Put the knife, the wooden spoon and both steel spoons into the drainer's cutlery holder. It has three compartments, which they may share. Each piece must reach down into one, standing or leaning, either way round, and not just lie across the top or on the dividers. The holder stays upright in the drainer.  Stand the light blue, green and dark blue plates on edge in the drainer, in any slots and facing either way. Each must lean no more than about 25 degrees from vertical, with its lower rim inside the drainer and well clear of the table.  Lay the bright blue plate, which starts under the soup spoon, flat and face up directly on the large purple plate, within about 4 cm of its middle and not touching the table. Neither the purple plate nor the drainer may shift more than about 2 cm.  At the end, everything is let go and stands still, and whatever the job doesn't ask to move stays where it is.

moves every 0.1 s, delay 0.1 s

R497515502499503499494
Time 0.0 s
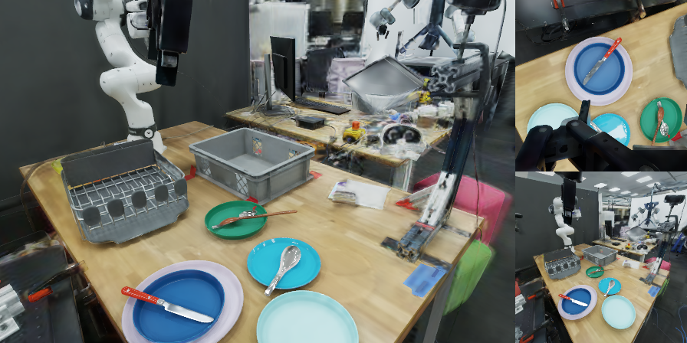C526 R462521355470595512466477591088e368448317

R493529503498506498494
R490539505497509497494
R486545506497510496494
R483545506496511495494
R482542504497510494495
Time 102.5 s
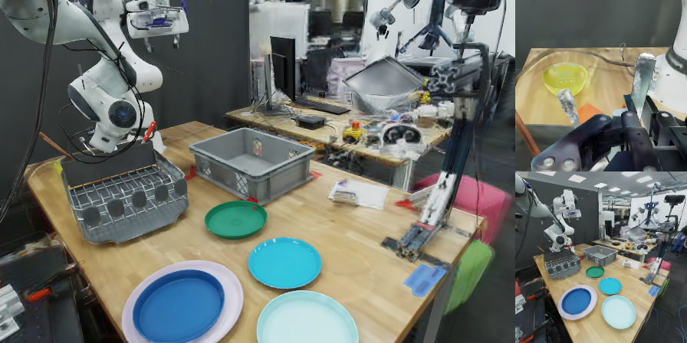C526 R361586513446535577581496559014e387478385

R502517504504501499490
R501514504503501500490
R501513504503501500490
R501511504503501500490
R502510504503501500490
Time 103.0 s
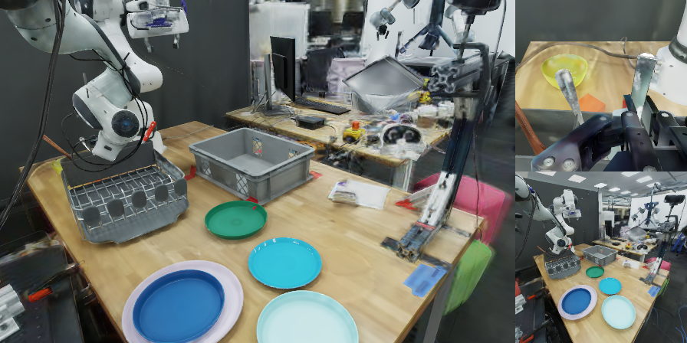C526 R361592512446535576580496559014e388481387

R502510504503501500490
R502511504504501499490
R501511504504501499490
R501508504503501500490
R501505504503501500490
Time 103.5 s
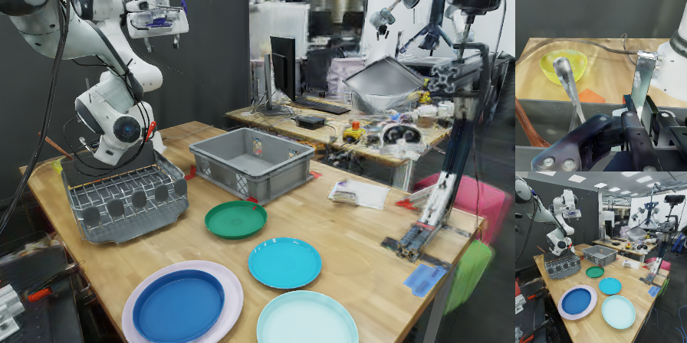C526 R362595512446535576580495559014e389483389

R501502505503501500490
R501500504503501500490
R500500504503501500490
R500501504503501500490
R500501503
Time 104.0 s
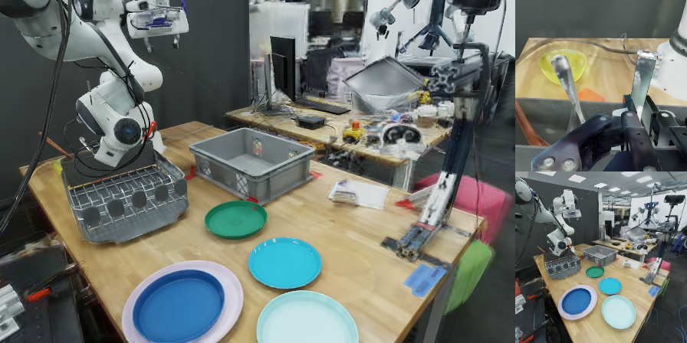C526 R362596513446534577581495559014e389484389

R500502502
hold
hold
hold
hold
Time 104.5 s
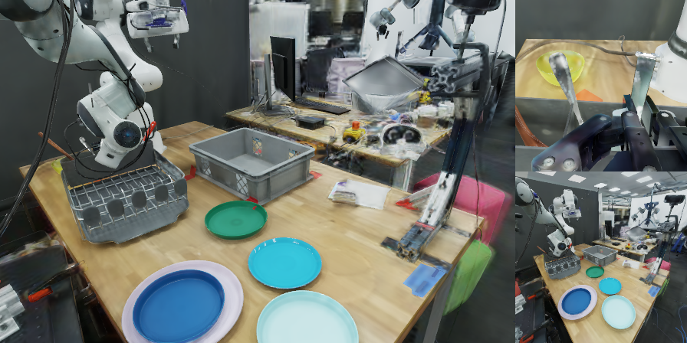C526 R362596513446533578581494558014e389485390

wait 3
R500499499500500500522
R500499499500500500522
R500499499500500500522
R500499499500500500513
hold
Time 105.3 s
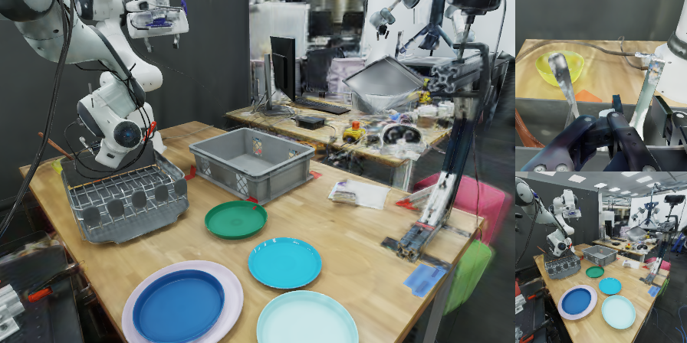C526 R362596513447533578581494558035e390485390

hold
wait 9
R508493488
R516485477
R519482472
R523479464499498498500
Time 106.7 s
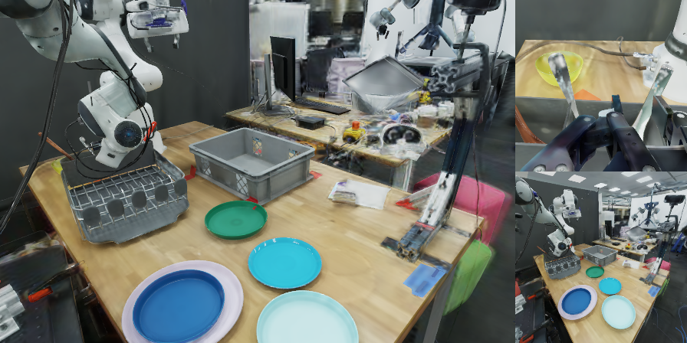C526 R364595512447532578581494558035e390483388

R523479459497496497500
R520482459497494496500
R520484457495492495500
R522488455492490494500
R523490455491489493500
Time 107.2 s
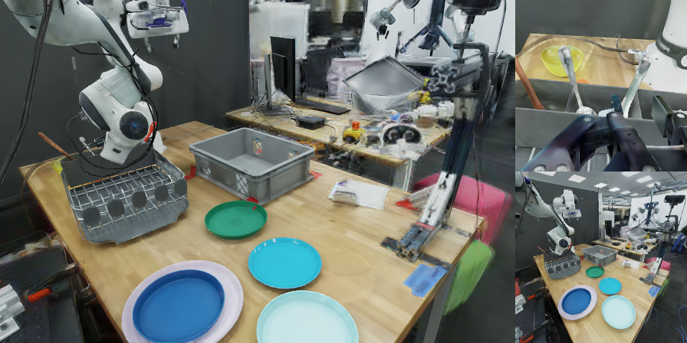C526 R373589500446536577579490560035e392474380

R524491455490488492500
R525491454489488491500
R524492456489488491500
R525492455488488491495
R526492455488488491495
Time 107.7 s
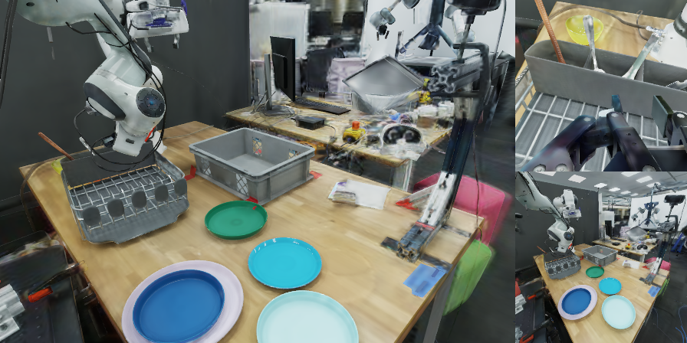C526 R383586486442549565568487572035e392466371

R526493456488489491495
R527493456489489491500
R527493455489489490500
R527494456489489490500
R528494455488489490500
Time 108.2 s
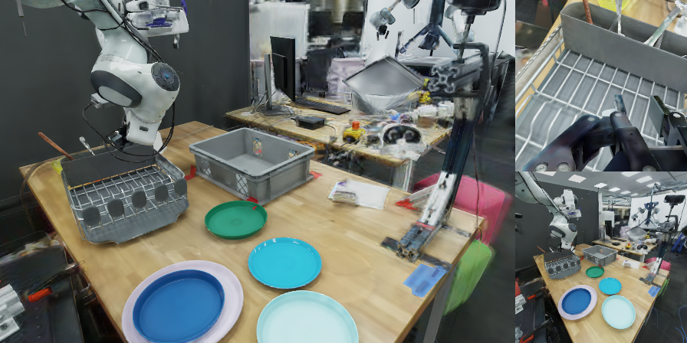C526 R393584471441563550555486582030e390461364

R528495455488489490500
R528496456488490490500
R529497456488490489495
R530499455487489489495
R529499457488490489495
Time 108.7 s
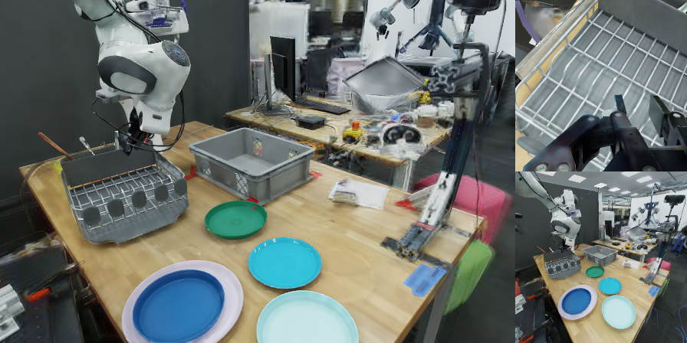C526 R404584457444575534540489591028e390458358

R530501457488490489500
R531503456488490488500
R530504457488490488500
R531505457487490488500
R531506456487490487500
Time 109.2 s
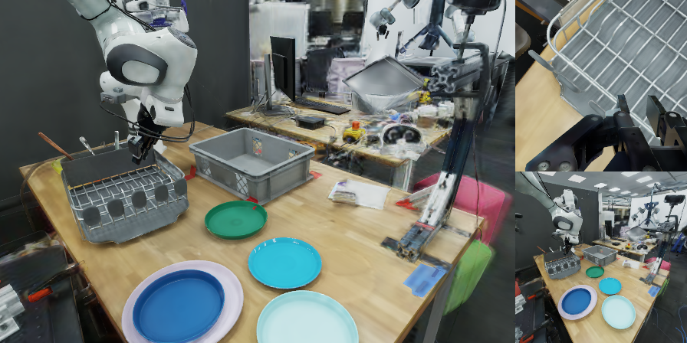C526 R414586442451585517525495597025e389456355

R531507458488490488500
R531509458488490487500
R532511458488490487500
R531512459489490487500
R532515461489490486500
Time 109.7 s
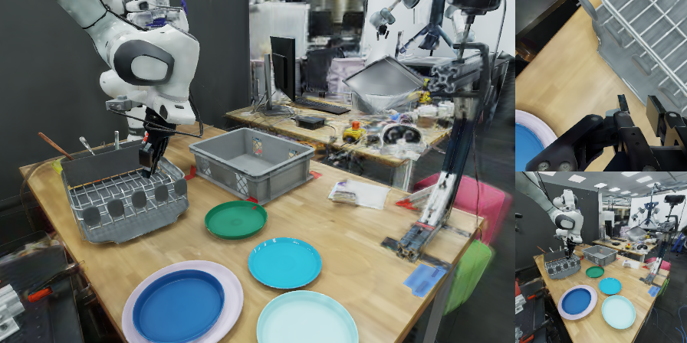C526 R424590428461592500509504599025e390456354

R533518462489490486500
R532519464490490486500
R533522465490491485500
R534525465490490485500
R533526467490491485500
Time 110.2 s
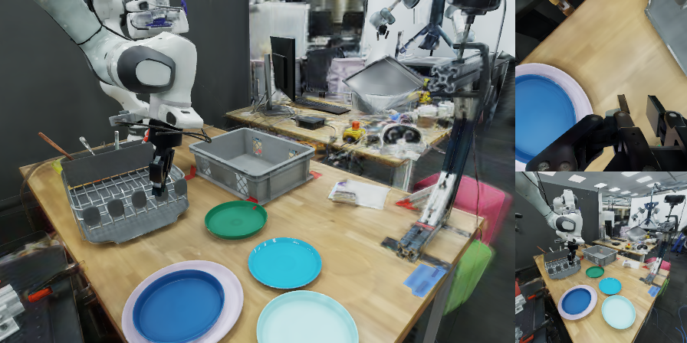C526 R433596414475596485496514599025e391456353

R533527468490490486500
R533527469490490486500
R532526472490491486500
R525520480493494488500
R522517484494495489500
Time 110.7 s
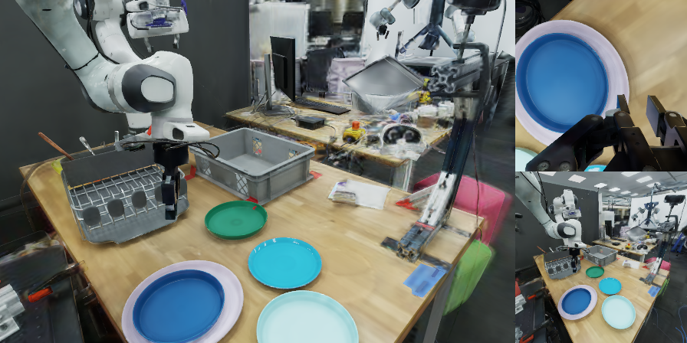C526 R443606400491596472485526595025e393458356

R520513487495495490500
R520511487495495490500
R519510489495496491500
R517509491496497491500
R516508493496497492500
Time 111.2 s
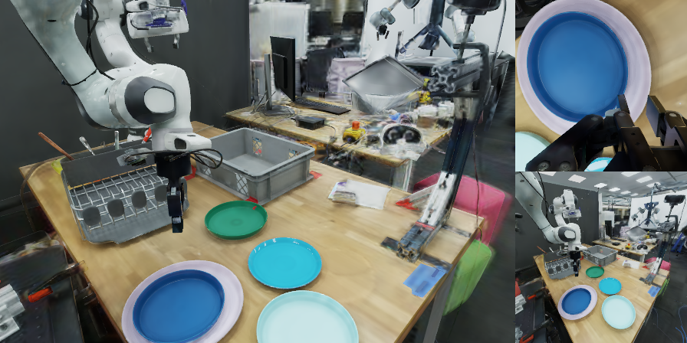C526 R446610395498595468481531593025e394459358

R515508494496497492500
R515507494497498493500
R515507494497498493500
R514506495497498493500
R512505497498499493500
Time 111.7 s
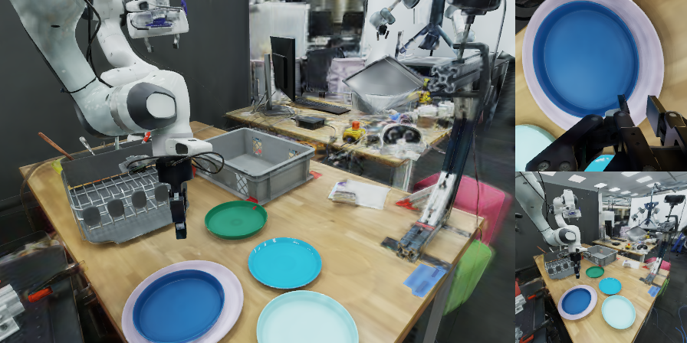C526 R449612392502594466478534591025e395460359

R510503499498499494500
R509502500498500494500
R510501501499500494500
R510501501499500494500
R508502501499500496500
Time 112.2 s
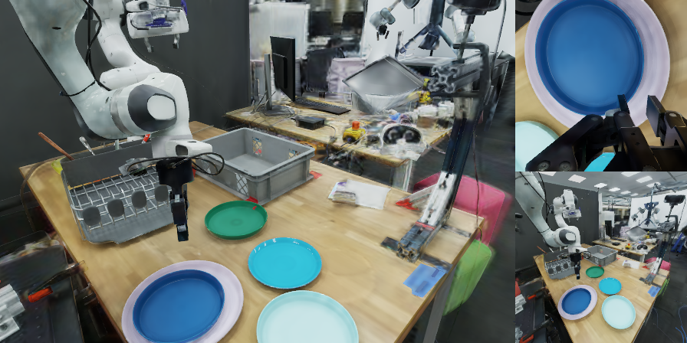C526 R450613392505593465478536591025e395460360

R505502500
R503501501
R503500501
R503499502
R503499502
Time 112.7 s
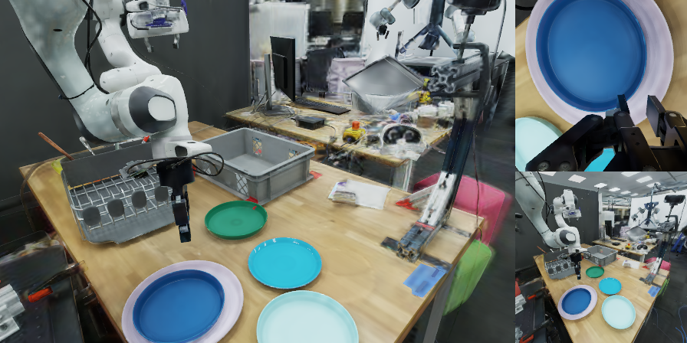C526 R451613392508593464479537591025e395461361

R502499501
hold
hold
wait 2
R493513498
R486526497
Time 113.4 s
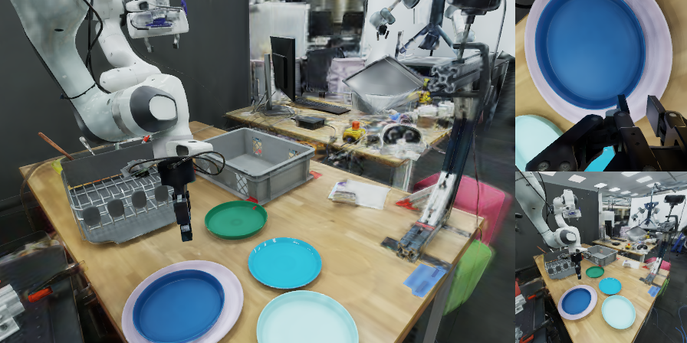C526 R451613392508593464479537591025e395462362

R483532497
R480539496
R479538496
R482531496
R486526495
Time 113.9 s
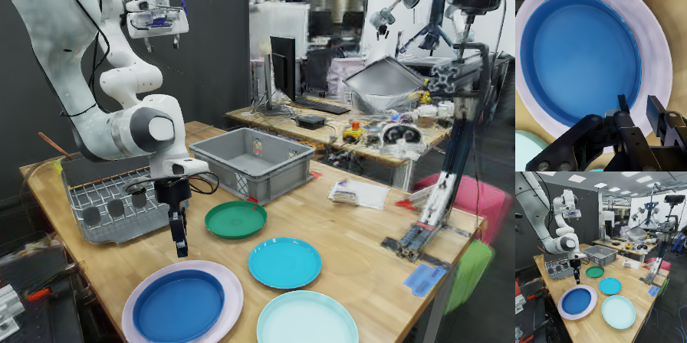C526 R447624391508593463479538590025e397466368

R490521495
R493517495
R494512496
R496510496
R497509496
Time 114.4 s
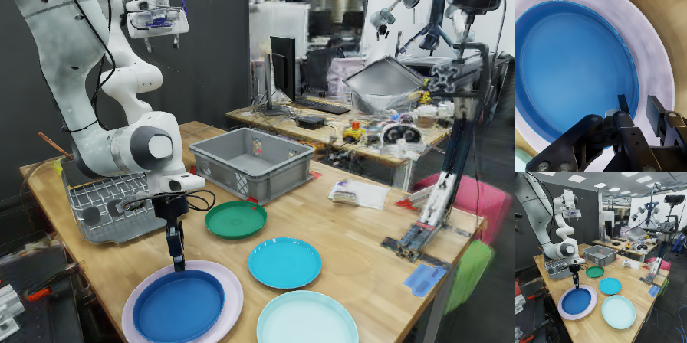C526 R445632389508592463479538590025e399471373

R498508496
R498507496
R499507496
R499506497
R499505497
